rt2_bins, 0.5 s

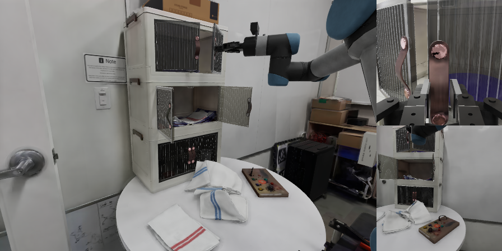R 761 -96 680, 86 51 0, 51 -86 0, 18. Camera 130 501 538, 80 -55 -23, -57 -82 1

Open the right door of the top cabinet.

0 119 119 128 128 128 137 158
